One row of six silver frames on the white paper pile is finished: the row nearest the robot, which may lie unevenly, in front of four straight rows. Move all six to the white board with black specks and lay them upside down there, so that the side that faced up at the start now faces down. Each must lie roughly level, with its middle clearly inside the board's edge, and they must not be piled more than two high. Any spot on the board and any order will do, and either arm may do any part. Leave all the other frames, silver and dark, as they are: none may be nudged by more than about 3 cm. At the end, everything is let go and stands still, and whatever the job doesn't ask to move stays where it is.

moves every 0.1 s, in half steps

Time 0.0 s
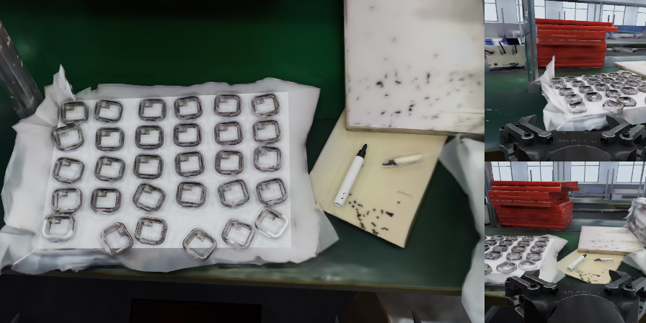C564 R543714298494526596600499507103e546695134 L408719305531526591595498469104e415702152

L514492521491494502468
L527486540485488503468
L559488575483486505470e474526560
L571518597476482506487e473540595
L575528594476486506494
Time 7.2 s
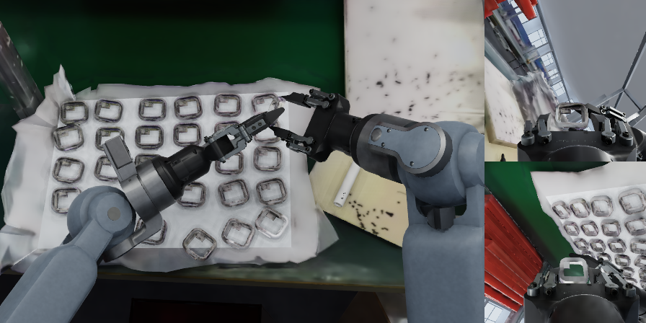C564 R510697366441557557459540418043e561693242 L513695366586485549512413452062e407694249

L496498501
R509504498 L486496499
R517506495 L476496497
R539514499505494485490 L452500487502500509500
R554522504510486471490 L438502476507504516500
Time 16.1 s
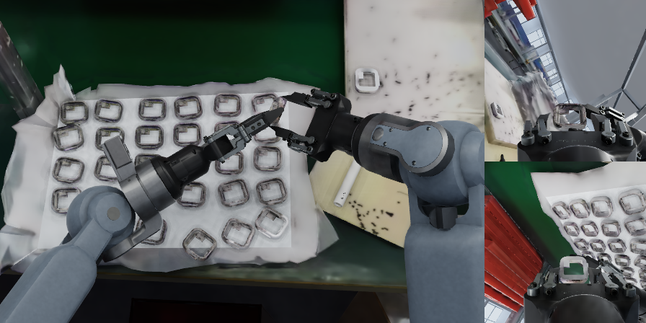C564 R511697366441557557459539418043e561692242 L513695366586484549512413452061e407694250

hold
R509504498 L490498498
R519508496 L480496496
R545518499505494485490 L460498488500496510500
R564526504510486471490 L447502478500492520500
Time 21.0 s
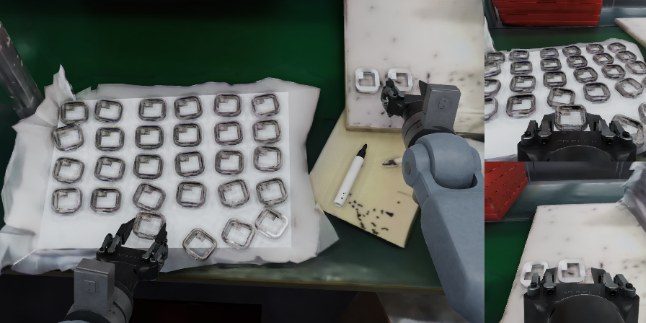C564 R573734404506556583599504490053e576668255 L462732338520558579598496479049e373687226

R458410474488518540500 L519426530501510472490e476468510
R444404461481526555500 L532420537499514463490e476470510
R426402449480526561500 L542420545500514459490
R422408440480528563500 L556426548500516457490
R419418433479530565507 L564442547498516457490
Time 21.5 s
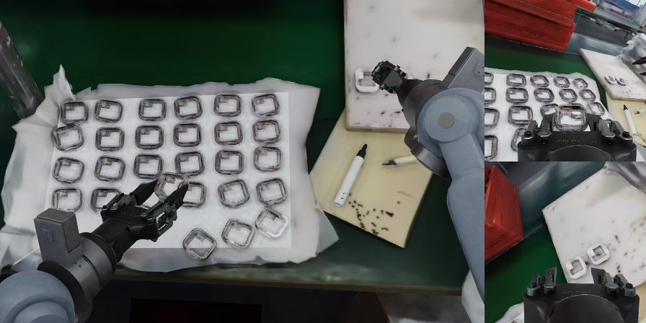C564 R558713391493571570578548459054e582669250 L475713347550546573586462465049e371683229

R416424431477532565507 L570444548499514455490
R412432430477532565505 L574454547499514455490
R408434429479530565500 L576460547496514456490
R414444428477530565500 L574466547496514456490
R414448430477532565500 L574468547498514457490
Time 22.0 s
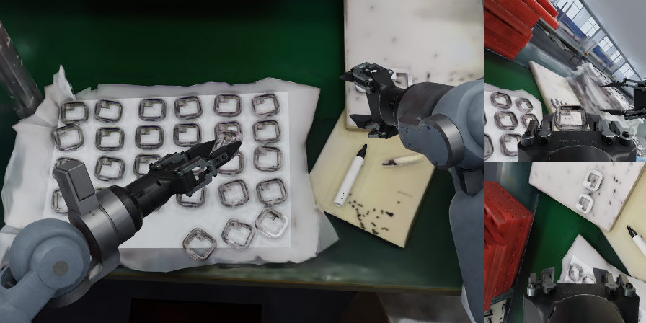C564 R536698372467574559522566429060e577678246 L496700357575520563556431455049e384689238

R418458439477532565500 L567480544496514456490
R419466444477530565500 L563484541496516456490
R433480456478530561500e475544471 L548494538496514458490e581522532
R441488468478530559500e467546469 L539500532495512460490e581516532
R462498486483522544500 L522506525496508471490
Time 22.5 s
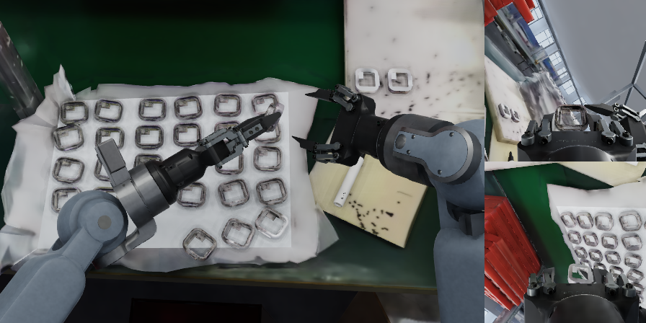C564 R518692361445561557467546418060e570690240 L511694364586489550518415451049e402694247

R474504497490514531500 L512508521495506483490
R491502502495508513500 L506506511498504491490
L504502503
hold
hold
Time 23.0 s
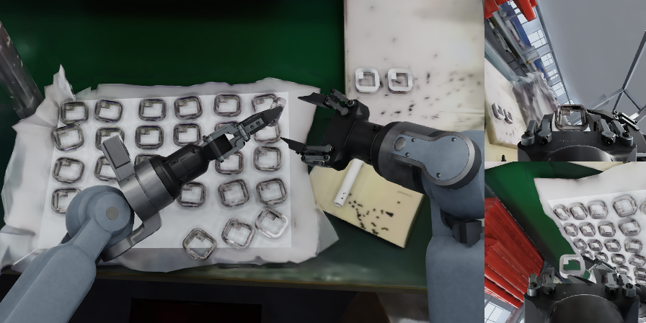C564 R515693360442557558459540418060e566693239 L512695367586485549512413451049e407694250

hold
R495504507
R487510514
R480516519
R477520522
R482516517
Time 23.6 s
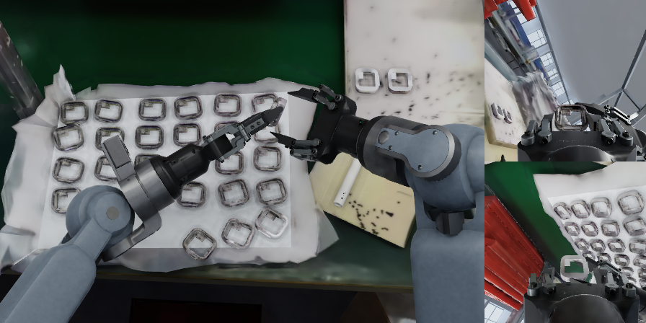C564 R512696364442557558459540418060e563692241 L512695366586485549512413451049e407694250

R488512510
R495506507
R495504505
R499502504500500500470
R500502502500500500470 Le491492504
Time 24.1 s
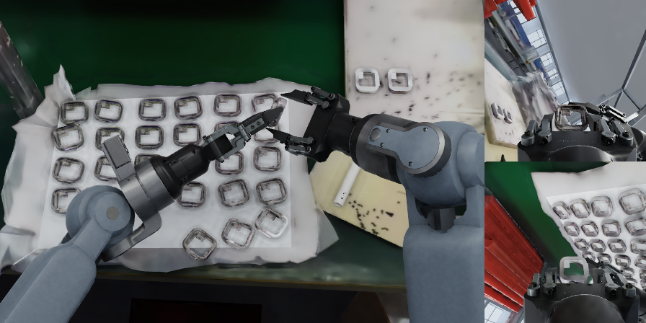C564 R510697366442558558458540418051e562692242 L512695366586485549512413451049e407694250

R500500502500500500479 Le491492504
R500500502500500500488
R500500502500500500488 L500500500500500500516
R500500502500500500488 L498500500500500500517
L498500502500500500513
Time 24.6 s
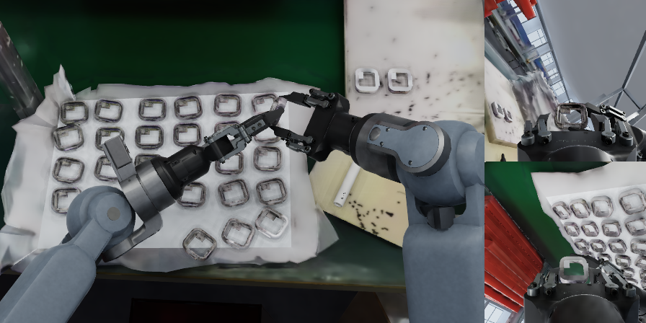C564 R510697366442558557458540418042e562692242 L513695366586485548512413452062e406693250

L495498503
R511504498 L487498502
R522508494 L480496498
R553518498505492487490 L466498487502498511500
R575524504512484472490 L454502477504498519500
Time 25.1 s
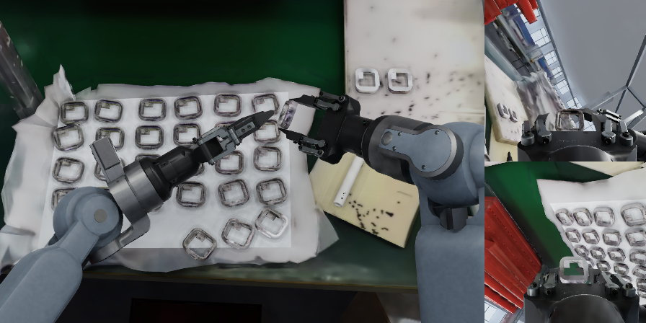C564 R517699366443559557465546418042e566691241 L507695365586489549517415451064e400692248

R597528523517480454490 L445506459509498528500
R604534532521472443490e545454521 L446514445512498535500
R614536545522470439490e542448524 L448520431513500539500
R616540551520470437490 L455526426513500539500
R617540559523470435490 L460532423513500539500
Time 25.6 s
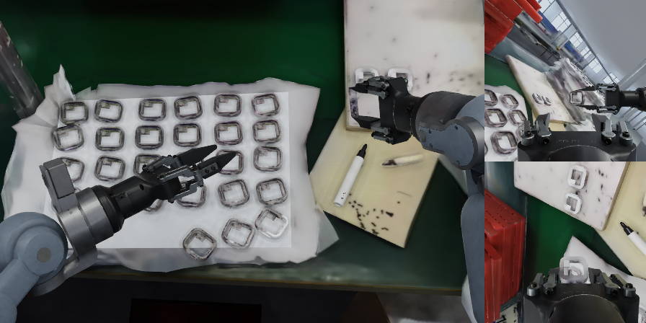C564 R545707377464572559520568429042e577679246 L492702351584514552546431444064e378686236

R614540561522470437490 L462538421513500539500
R613546561522470439490 L466540422513500539500
R612546563522472437490 L468544423512498541500
R607552559520472437490 L472548425512498541500
R601554558520470437490 L477548428513500539500
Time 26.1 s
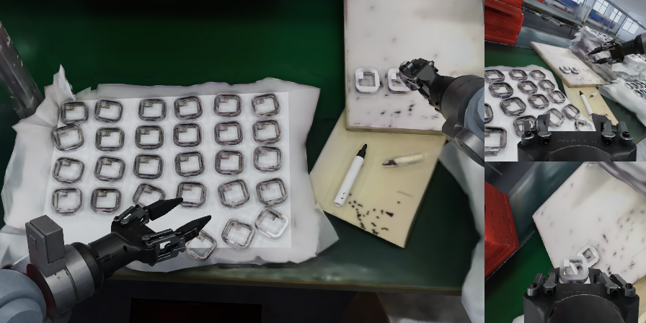C564 R571717395489570570575552459042e581668252 L481715334572539558570462439064e364678225

R594558551520470437490 L482550437511500539500e481490470
R587560543522472437490 L486552444511500539500e490498480
R563560533522472439490 L495546462511500537500
R545560521520474441490 L499544475509498536500
R527544509514482458490 L506528489507498526500
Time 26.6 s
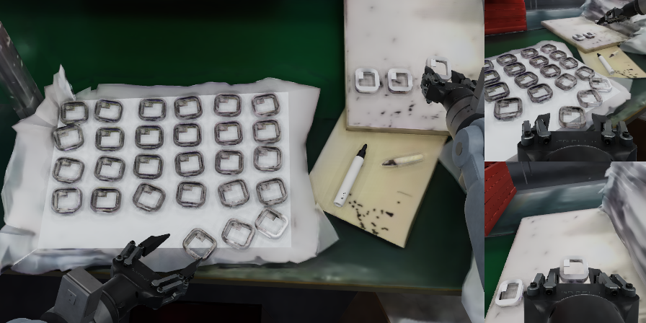C564 R587730406504556583599508490042e579664255 L477728324554556563578495438064e363677223

R515536499507488473490 L511514496505500515500
R508518500505494487490 L504506501502500509500
R502508498 L504502499e498492512
Le496490509
hold
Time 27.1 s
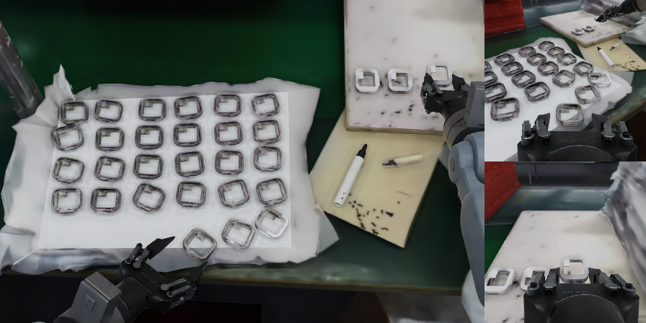C564 R588733406506553585600499494042e578665256 L479730324551557564578500438064e364678225

hold
hold
R500508500 L502508509
R500514500 L509518514
R500524498 L517526520
R500526498 L518530522e517506526
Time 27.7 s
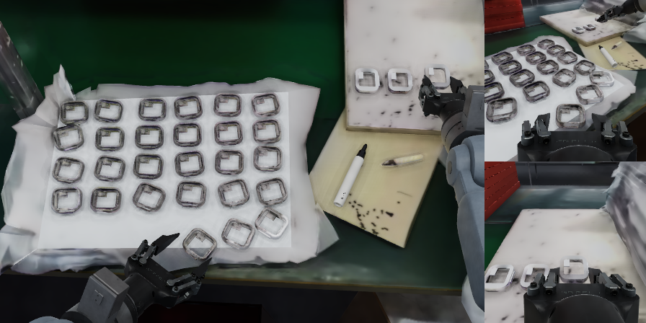C564 R588736406505552585600500494042e576666256 L481733327551557564578500438064e367680227

R503522496 L513524519e512500525
R502516498 L509518514
R502510498 L507510507
R502508500 L505506505
R502504500500500500514 L501502504500502498471
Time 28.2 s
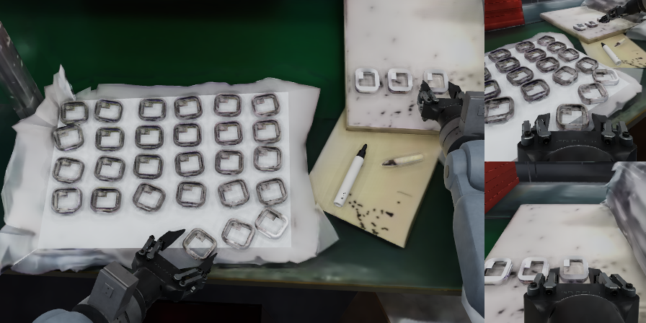C564 R588739405506553585600500494043e573667257 L482736329551557564578500438060e369680231

R502502500500500500512 L502500500500502498471e496486511
R500500500500500500509 L498502502500500502480e495484513
L498502502500500502487
R498488500 L498494502500500500487
R498474500 L495486503500500500487
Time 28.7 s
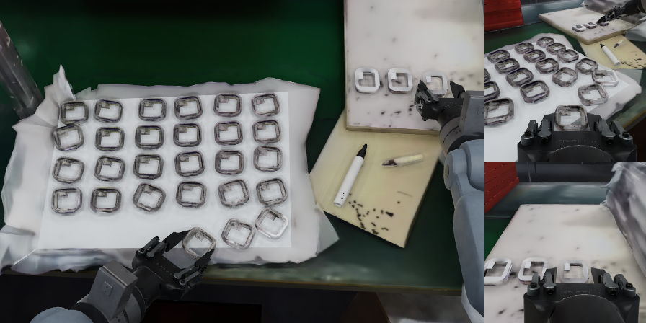C564 R589738405506553585600499494053e575667256 L482736330551557564578500438049e368678232

R485448491496504511500 L494464511497500493490
R471428482492510521500 L495446517497500485490
R441408470488518540500 L498430530495502475490
R414406459481524555500 L507426536490502466490e486476508
R400404450480526561500 L510424553491500462490
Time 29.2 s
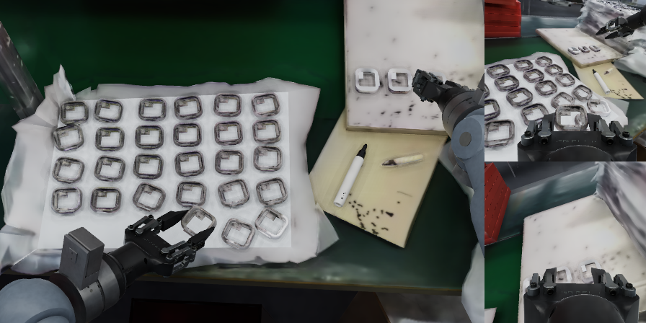C564 R579720396501566575591530473053e585666249 L483721335564549559574478437049e366675233

R395408441479528565500 L520428557490502459490
R393422432479528565507 L531438561488500459490
R391426432479530565507 L538442566488500459490
R385434433477530565505 L546450566488500459490
R385438433477530565500 L545454570488500459490
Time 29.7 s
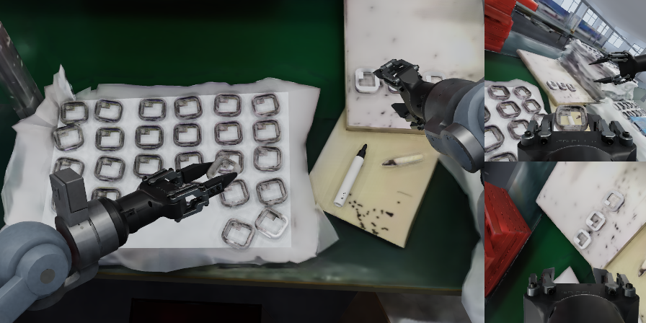C564 R551702378478575562547564439059e582674246 L495705349581526552557444440049e375680240

R389446434478532563500 L551460565488500459490
R391454434477532565500e483534484 L548466566488500459490e577538535
R395462441477530565500e481536480 L548474558488500459490e581538532
R408470448476530562500 L543484553486500458490
R418482460478530563500 L536492544487500461490
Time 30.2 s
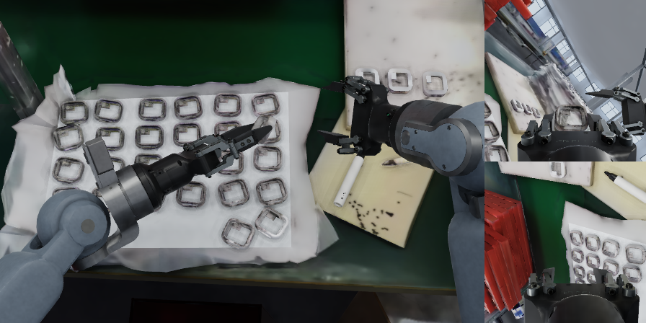C564 R525693363452567557485557419060e575684243 L508696361587498549528420447049e394689248

R428490470478528561500 L531492541489500463490
R454500487483522544500 L521494530491500474490
R471504501490514529500 L512498523493498484490
R487502504495506513500 L504494513497498493490
L503494507
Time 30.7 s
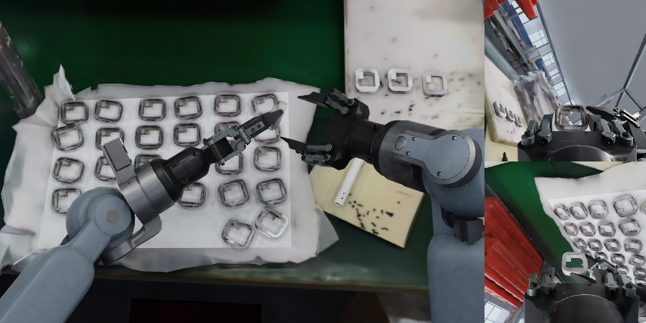C564 R515693361442558557459540418060e567692239 L512696366586485549513413452049e404692250

Re490504500 L501494504
Re490504500 L501494504
L501494504
L501494504
L502496502
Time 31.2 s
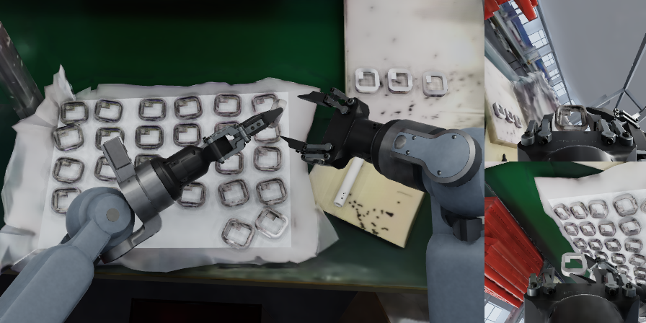C564 R515692361442557557459540418060e566692239 L512695366586485549513413452049e404692251

hold
hold
hold
hold
R495506505
R488512510
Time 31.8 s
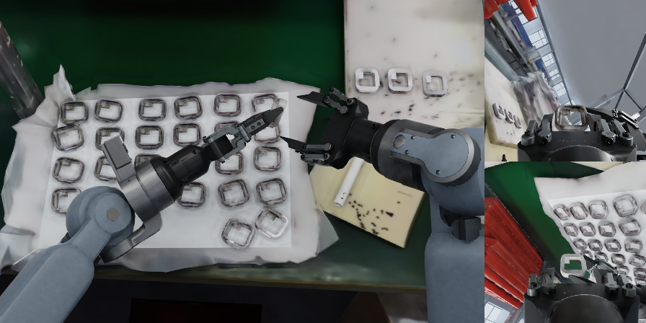C564 R515693361442558557459540418060e565693240 L512695366586485549513413452049e404692251

R480516517
R477518522
R482516517
R489512512
R494506509
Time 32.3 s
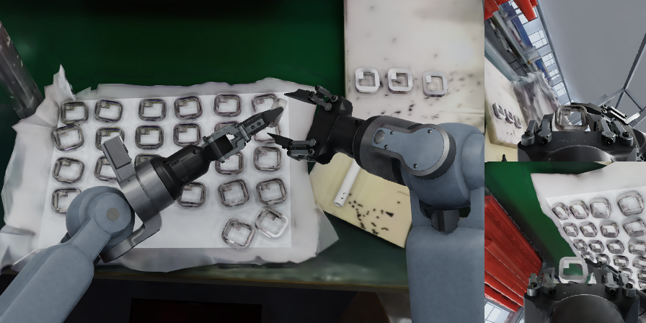C564 R511697365441558557459540418060e562693241 L512695366586485549513413452049e404692251

R495502505
R497500504502502500470
R499498504502502500470
R498500500500500500479
R500498502500500500488
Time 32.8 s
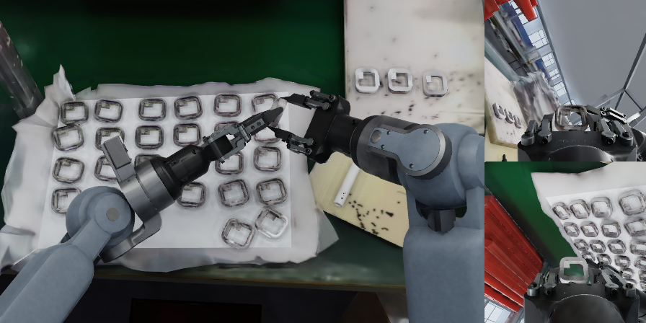C564 R510698365442557558459540418042e561693241 L512695366586485549513413452049e404692251

R500498502500500500488 L500500500500500498516
R500500500500500500488 L500500500500500498516
L500502500500500500513
hold
R507502497 L494498497
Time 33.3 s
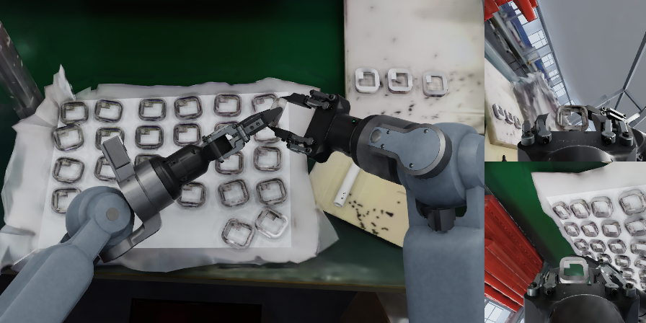C564 R510697366442557558459540418042e562692241 L512695366586485549513414451064e403691250

R515506497 L487496495
R535514497505492485490 L470500488500498510500
R549520497512486472490 L457504479502496519500
R566524509517478454490 L457506459507494528500
R570532518521472443490 L462514444507492536500
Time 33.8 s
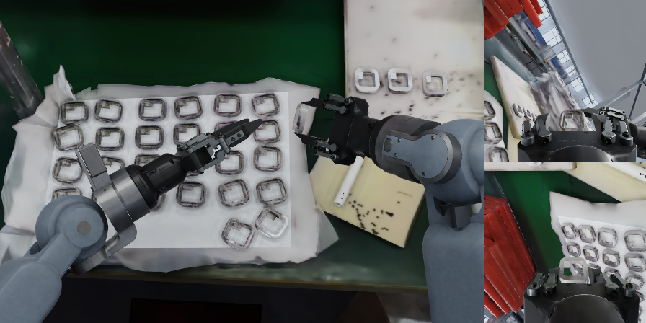C564 R522702366450565557482557419042e569689241 L503698362584499554530418451064e392690245

R575532531524470439490 L473522430506494540500
R574538539522468437490 L480526425508494542500
R571540544523468435490 L487532422508494540500e452494452
R568540548525468436490 L491536423508494540500e464498454
R564546549524468438490 L494542426506492540500
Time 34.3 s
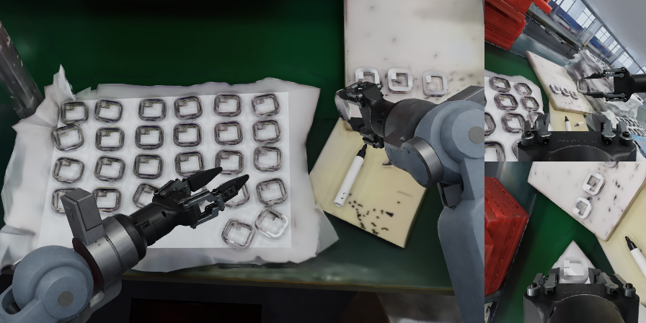C564 R541712378475574563543566439042e578679245 L496708345573528562564441451064e378687233

R561550551522470437490 L494542427506492540500
R556554548522470437490 L500546429506494540500
R548556546522468437490 L500548435506494542500
R542560537520468437490 L503548444506492542500
R535558531522468437490 L508546451506492540500
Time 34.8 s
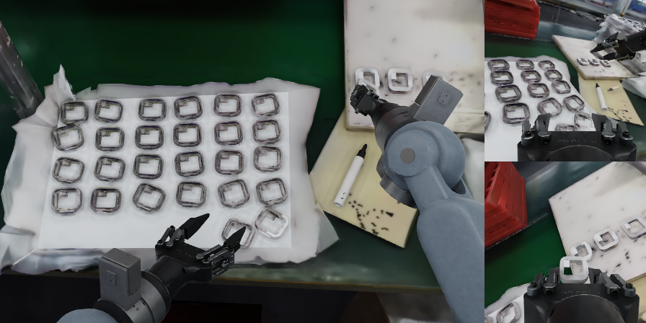C564 R553724391497566575589536472042e581674247 L493722331551549571586475456064e377688231

R525554519522470439490 L513542464507494538500
R518550510520472441490 L510540480505494538500
R507536503514480458490 L507526493503496527500
R504526499509486473490 L506516501502496519500
R504510501505494487490 L499510506502498511500
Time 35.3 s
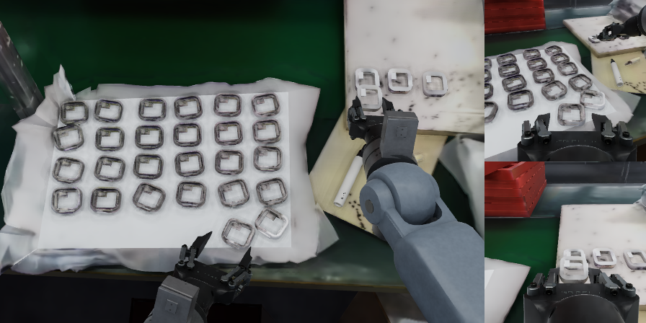C564 R556733393505553585600500494042e583673247 L495729328534557575592499460064e386693235

R504508499 L504504501e500492512
L495502503e494490509
L496500501
hold
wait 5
R500506500 L504508509
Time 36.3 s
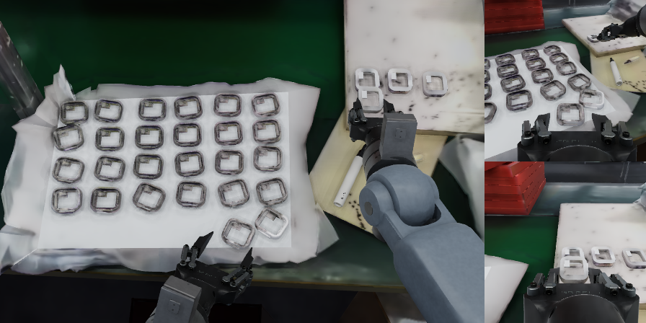C564 R556733393506553585600499493042e582673247 L495730328533558575591500459064e386692237

R500512500 L509516516
R498520498 L512524525
R498528498 L513528529500502500500e509488526
R498526498 L508524524e503484527
R500518498 L502514519
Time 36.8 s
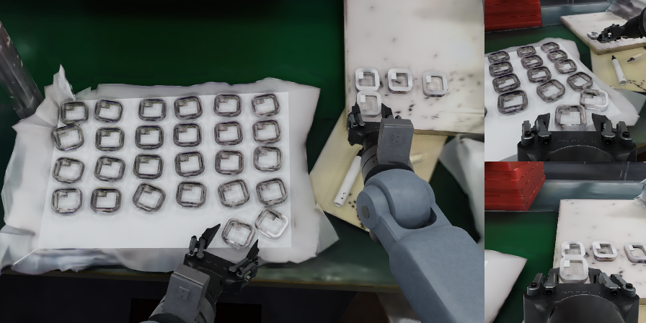C564 R556737394506553585600499493042e581675247 L497735333534558574591500458064e388691241

R500512498 L502510509
R498510498 L505506505
R496508497500498500514 L503502505502500500471
R496506497500498500512 L500500502500500500471e495488513
R500506498500500500509 L500498502500500500480e493484513
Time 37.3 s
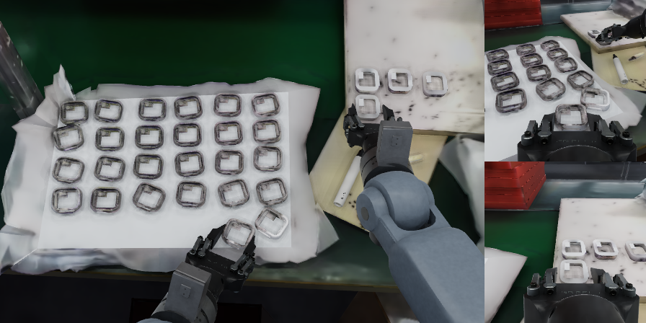C564 R556738394506553585600499494052e581675247 L497737334534558574591500459050e388690242

R500504498 L496498501502500500487
R498496498 L494492501500500500487
R498484498 L490486500500500500487
R495460495496504511500 L483468503500502492490
R493440493491510523500 L477454504499504485490
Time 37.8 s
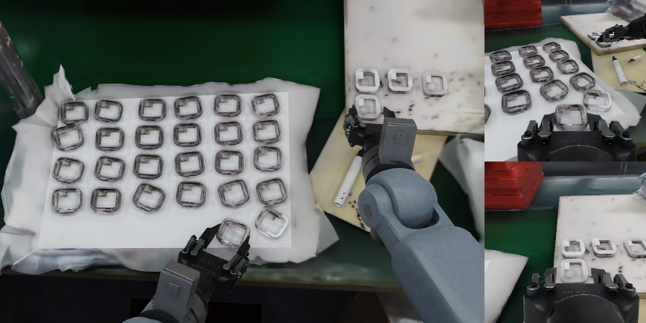C564 R556735392505556583599504491053e582674246 L494733333537557573590496457050e383687241

R482416488488520540500 L475436515497506473490
R470410478481528553500 L482426519495508462490
R457406467480530561500 L483420537495506460490
R452408462479530565500e488516498 L496422544494508458490
R444418454477530565508 L505430556494508456490
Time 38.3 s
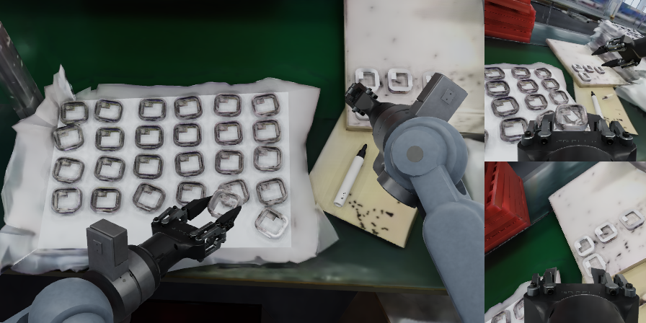C564 R548715383493571570578548459054e582675246 L493714340562543566579462451050e373680238

R442422450477532565508 L510436565494506458490
R441428450479532565505 L522448567494508458490
R439432447479532565500 L531450569494508456490
R437440445477532565500 L533464570492506458490e558534526
R435444447477532565500 L538468568492506458490e570538530
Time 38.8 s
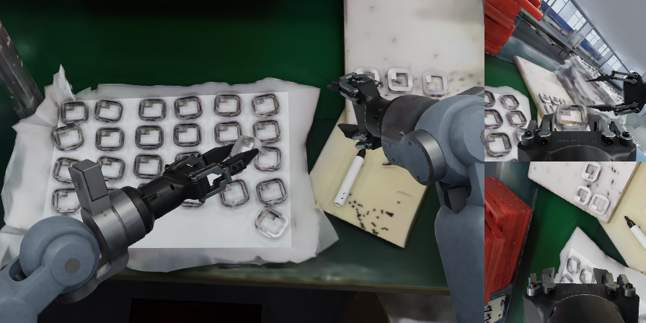C564 R532699369467574559523567429060e576681245 L502699355580517557552432448050e382684243

R438454453475532564500 L537480560490508457490
R439464458475532564500e485530481 L532488555492508458490
R445476469478530563500e482534476 L527492548492506460490
R455488479478530559500 L525498539491506462490
R469498494483522544500 L515502529493504472490
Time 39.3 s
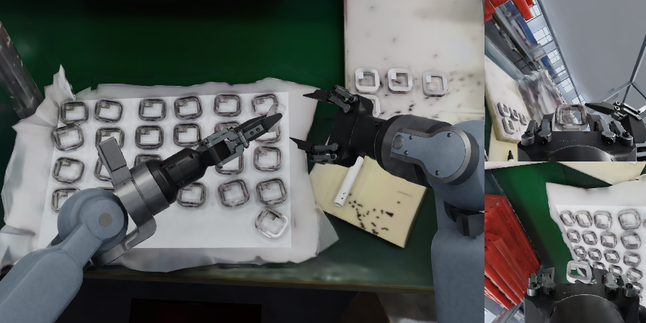C564 R517692360445561557467546418060e569690240 L512695364586489549518415450050e399690250

R479504502490514529500 L508504522495502483490
R495502505495508515500 L502500513498500491490
R500504500 L501500506
hold
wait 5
R493506507
